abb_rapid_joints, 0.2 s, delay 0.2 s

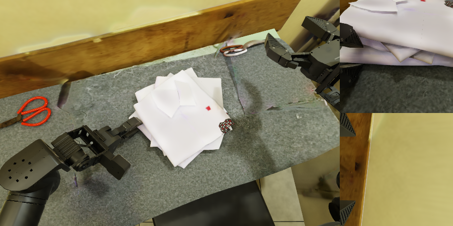R joints 6 -8 -12 -160 -17 73 4, 481 -237 280, 96 13 -25, 14 -99 3, 108. L joints -11 67 -25 -103 -35 -36 -33, 406 207 27, 37 -61 -71, -36 61 -71, 32. Camera 204 146 718, 29 -9 -95, -29 -96 0
T_ROB_R: MoveAbsJ [6.0,-8.0,-11.7,-160.2,-16.8,72.8,3.7], vmax, fine, tool0;
T_ROB_R: g_MoveTo 107.8;
T_ROB_L: MoveAbsJ [-10.6,67.1,-25.4,-102.6,-35.1,-36.1,-33.1], vmax, fine, tool0;
T_ROB_L: g_MoveTo 32.1;

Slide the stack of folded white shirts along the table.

T_ROB_L: MoveAbsJ [-11.6,66.1,-25.9,-102.3,-35.4,-36.0,-34.0], vmax, fine, tool0;
T_ROB_L: g_MoveTo 32.0;
